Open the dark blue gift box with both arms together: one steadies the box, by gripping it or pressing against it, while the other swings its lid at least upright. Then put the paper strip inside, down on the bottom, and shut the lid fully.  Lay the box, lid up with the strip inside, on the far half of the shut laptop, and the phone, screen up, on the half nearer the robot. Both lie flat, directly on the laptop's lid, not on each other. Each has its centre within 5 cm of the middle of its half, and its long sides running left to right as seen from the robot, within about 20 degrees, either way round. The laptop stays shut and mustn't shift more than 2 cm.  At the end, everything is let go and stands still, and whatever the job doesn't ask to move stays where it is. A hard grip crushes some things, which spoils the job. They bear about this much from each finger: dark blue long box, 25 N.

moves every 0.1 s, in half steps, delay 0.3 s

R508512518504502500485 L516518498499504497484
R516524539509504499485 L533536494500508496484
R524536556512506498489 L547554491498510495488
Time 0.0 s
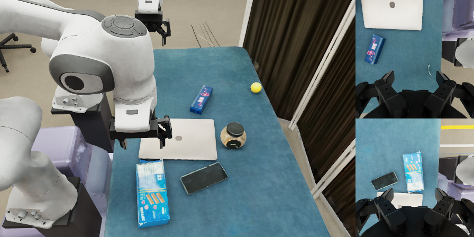C548 R475641346499600501400499497085e357556342 L471644470496600500400496499085e356555468

R527538559512508496500 L550556490498512495500
R525534558512508496500 L549552492497512492500
R524534558512508496500 L547552491497512492500
R525536558512508496500 L550554490497512492500
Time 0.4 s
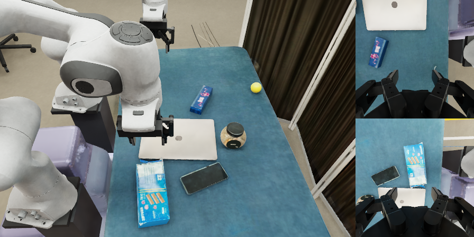C548 R479646356501600509400501501070e362554342 L479652469500600500400500506069e365552469

R526538561512508496500 L551556491499512493500
R515524537507504499500 L533534494499506497500
R515522537507504499500 L531532493499506497500
R521524543512508498500 L540536493498510495500
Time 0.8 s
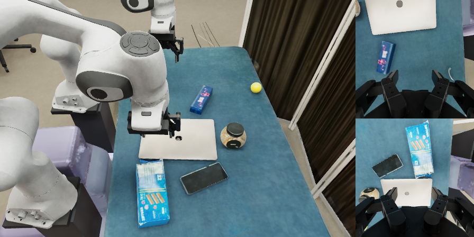C548 R483652366504599517400502506070e368552341 L487662467505600499401505514069e376549469

R528538564514508497500 L552556489497512492500
R517528537507504499500 L533542494497506497500
R516520535508504497500 L533530494498506495500
R520520545510506496500 L537534494498510495500
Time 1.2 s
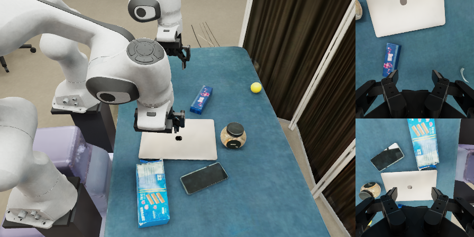C548 R487659377506597524401503511070e376550341 L496672466508600497403509521069e388548469

R526538563512508496500 L552558489497512492500
R517530537507504499500 L535544495499506497500
R519520536509504499500 L533530494498506495500
R522520546512506498500 L537532494498510495500
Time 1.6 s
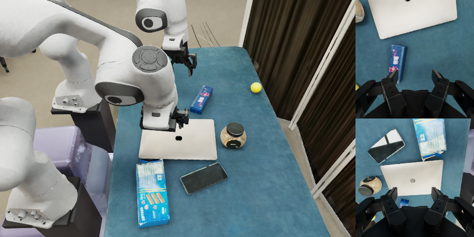C548 R490663384508595530401504515070e383548342 L502678465511599496404512526069e399548469

R528538564514506497500 L551556491499512493500
R517530537508504497500 L534544492499508497500
R518522534508504497500 L532530492498506495500
R520522545510506496500 L535530493498510495500
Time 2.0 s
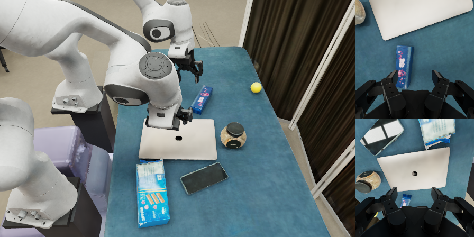C548 R495670396511592536402504520070e393548345 L511688464515599494407516533069e412551468

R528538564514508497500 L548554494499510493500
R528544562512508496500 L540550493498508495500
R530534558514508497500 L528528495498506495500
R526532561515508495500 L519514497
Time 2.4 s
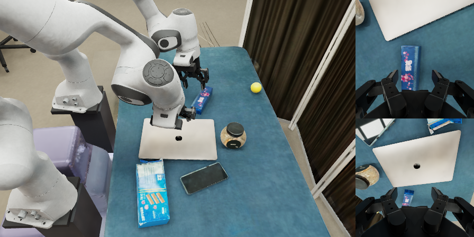C548 R498676405514589542403504525070e404549350 L518696462518598492410520538069e423555466

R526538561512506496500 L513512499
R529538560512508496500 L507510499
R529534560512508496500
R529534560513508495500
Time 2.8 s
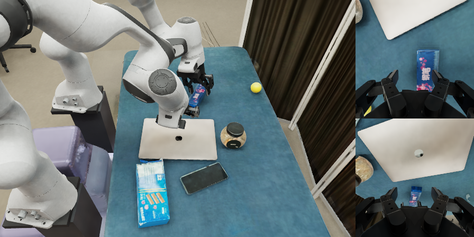C548 R503683417518585550405503530070e416552358 L523701461520598491411522541069e431559466

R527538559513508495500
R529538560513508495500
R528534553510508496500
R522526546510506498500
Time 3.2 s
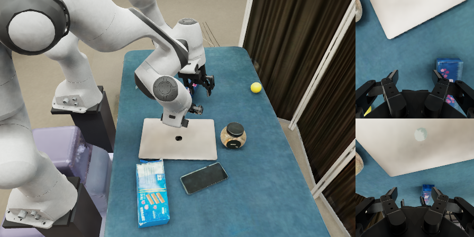C548 R508689427522580556406502535070e425557364 L523701461520598491411522541069e432559466

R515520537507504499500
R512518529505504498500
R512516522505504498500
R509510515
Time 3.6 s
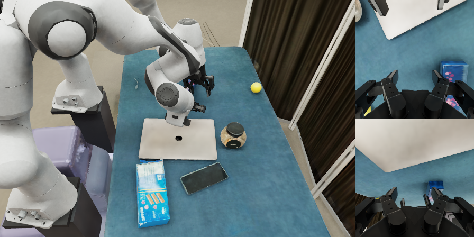C548 R512695438527575561408501539070e434564370 L523701461520598491411522541069e432559466

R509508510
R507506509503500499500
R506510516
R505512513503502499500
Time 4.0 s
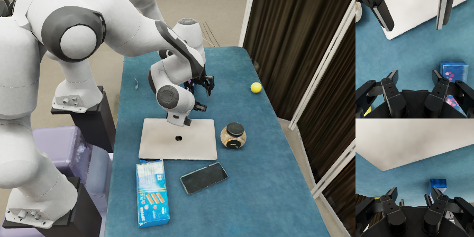C548 R514698442529573562409500541070e437567373 L523701461520598491411522541069e432559466

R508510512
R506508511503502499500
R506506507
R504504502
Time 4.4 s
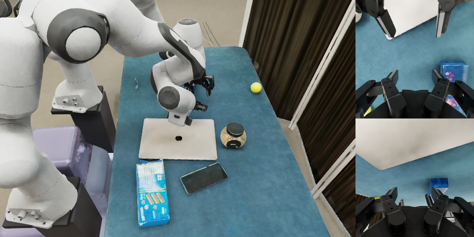C548 R515699444529572563409500542070e438568374 L523701461520598491411522541069e432559466

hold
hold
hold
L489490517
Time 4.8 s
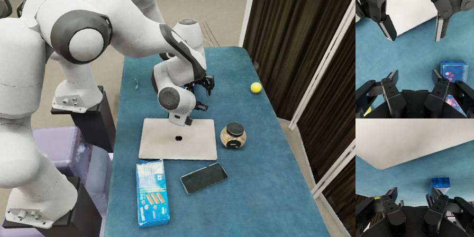C548 R516700445530571564409500542070e439569375 L523701461520598491411522541069e431559467

L479482535
R487500516 L468476556500496500500
R476500531500496500500 L465478559
R471500538 L468484551500496500500
R471500538500496500500 L471500544
R471500538 L477510538500498500500
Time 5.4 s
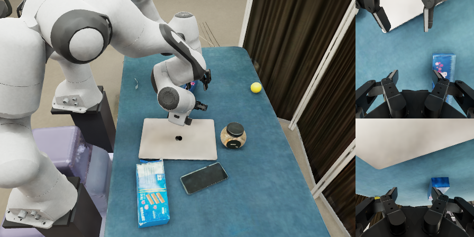C548 R514700447529571564409500542070e438569375 L519697470520598491411522539069e427557469

R467502538500496500500 L480518533
R474500530 L487514527501498498500
R484500522498498499500 L490512520
R493500512 L495508513
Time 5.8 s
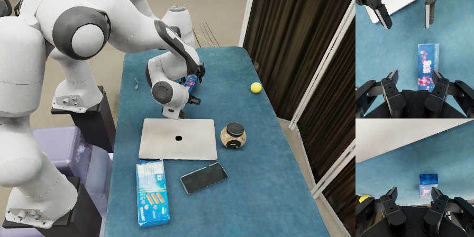C548 R506700457527570566408500539070e437570378 L513697480520598491410522537069e424555471

R491502511 L496506509500498500500
R491500511500498500500 L496506509
R490500513 L494508510
R491500511 L494508510
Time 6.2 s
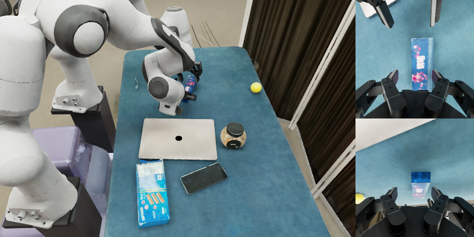C548 R504700460527571566407500538070e435570380 L511699483521597491409522536069e424555472

R492500510 L496506509
R489500511 L496506509
R492500510499498502500 L496506509503498499500
R497500503 L498506506
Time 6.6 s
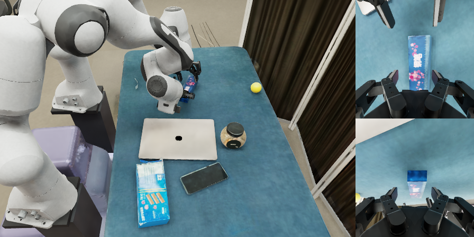C548 R502700462526570566407500537070e435570381 L510700485520597491409522536069e425555473

hold
hold
hold
hold
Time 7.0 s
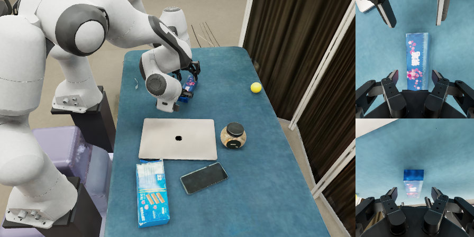C548 R501700463525571566407500536070e435570382 L509700486521597492409522535069e425555473

hold
hold
hold
hold
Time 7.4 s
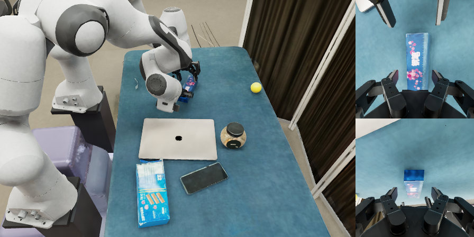C548 R501700463525571566407500536070e435570381 L509701486521597492409522535069e425556473

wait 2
R501504507501502498500 L500506500
R504508512 L500512500
R502508512 L502520501
R503504503 L502520501
R505518504 L501520503
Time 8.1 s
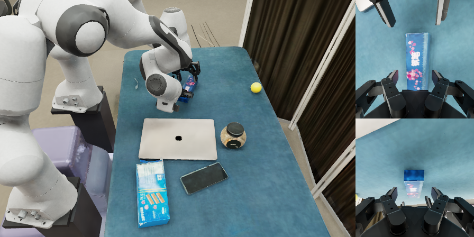C548 R501700464525571566407500536070e435571382 L509701486521598493409522535069e426556473

R506538511 L502518501498502499500
R508554518 L502520501
R510552517 L502520501
R510530513 L500516500
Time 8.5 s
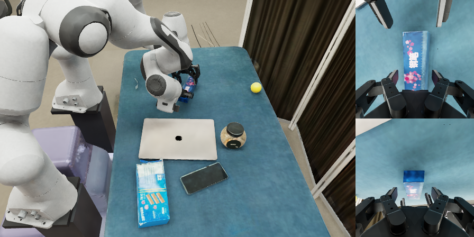C548 R501704466526571566407500536070e437574384 L509706486521598492409522536069e430558474

R505516509 L501510498
R503506503 L500506500
L499508502
R502500501500502500481 L499508502
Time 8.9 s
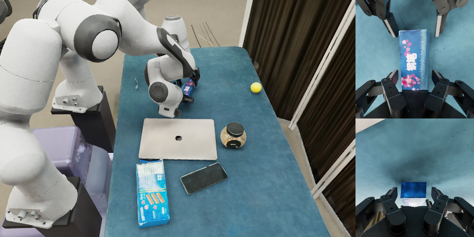C548 R502712468526571566407500536070e439579388 L509709486521598492409522536069e433560476

R501500503500502500481 L500508500
R501500503500500500485 L497502501
R502500501498500499495 L493500501
L490498502
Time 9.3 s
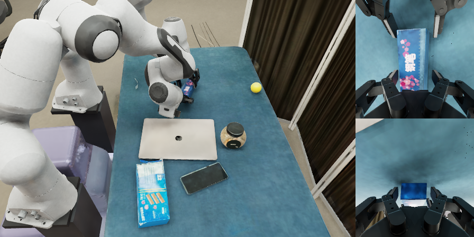C548 R502712468526571566407499537057e440579389 L509711486521598492409522536069e434561477

L490496502
L492490503
L493486501
L490476502
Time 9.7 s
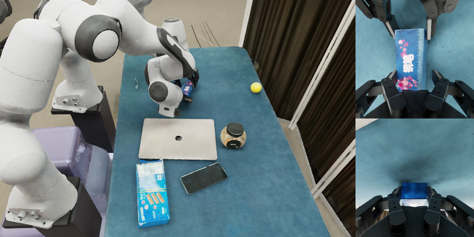C548 R502712468526571565407500537052e439579389 L508711487521597492409522536069e434561477

L488470502
L475458507500502504500
L465452511501502507500
L449456518505500515500
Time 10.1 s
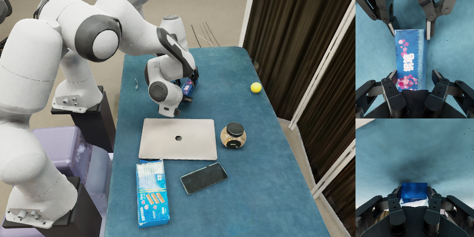C548 R502712468526571565407500537052e439580389 L508707487521597492409523536069e429558476

L441464521508500518500
L441484521509500521500
L448494520508500518500
L462500514505500513500
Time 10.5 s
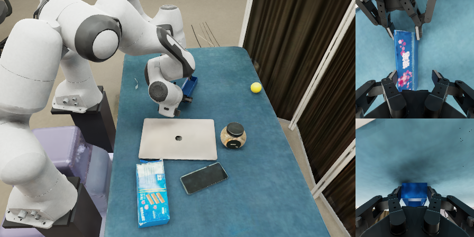C548 R503712468526571565407500537052e439580389 L501700490515599494409516537069e421554474

L473490508504500510500
L478480506503500508500
L481480505503500508500
L490482502
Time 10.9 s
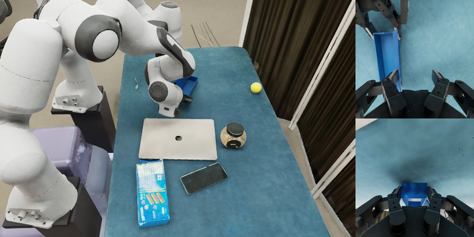C548 R503712468526571565407500537052e439580389 L492698494503600499407503538069e414551474

L496486498
L501482498
L501482498
L501482498
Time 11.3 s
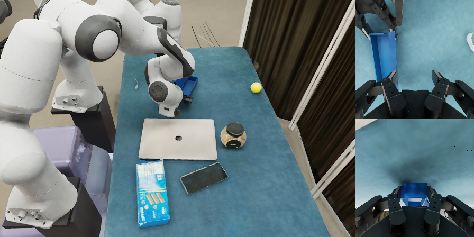C548 R503712468526571565407500537052e439580389 L490695494500600500407500538069e411550474

L499484497
L497490497
L497494497
L498498499
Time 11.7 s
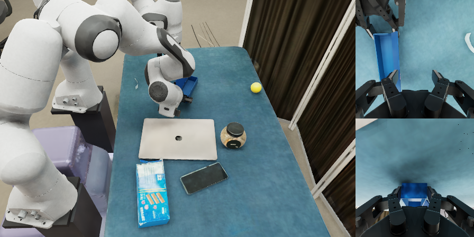C548 R503712468526571565407500537052e439580389 L490692494500600500407500538069e408550473

L498498499
L484502502495494502460
L468506504492488503460
L445510507487480505460
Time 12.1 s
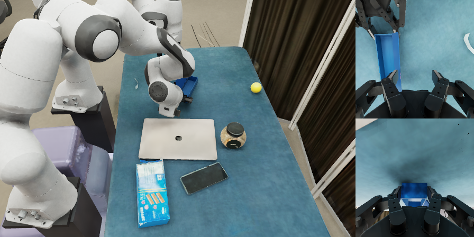C548 R503712468526571565407500537052e439580389 L490691494500600500407500538069e407550473

L433512509486476507468
L429514509483474510478
L431512510484474508487
L457506504490486504500
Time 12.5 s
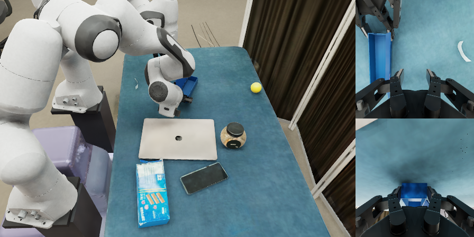C548 R503712468526571565407500537052e439580389 L481694496496600493403498524037e405549474

L457506504490486504500
L446510504486476507500
L453510509487482505500
L455508509490486502500
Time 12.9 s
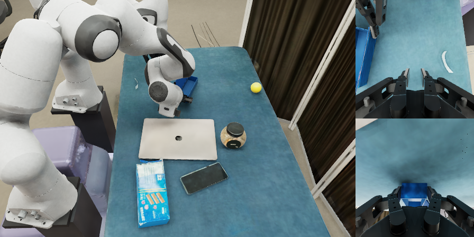C548 R503712468526571565407500537052e439580389 L470696497492598484401494510024e401549475

L461506501490482504500
L451510503489482506500
L463506506490486502500
L473504502490490502500
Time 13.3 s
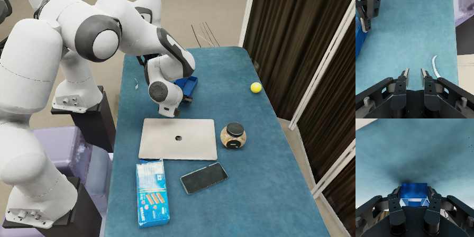C548 R503712468526571565407500537052e439580389 L461698499491596475401490498024e400549476

L476504501493492501500
L477504503495492502500
L482504501495494502500
L487502499496494500500
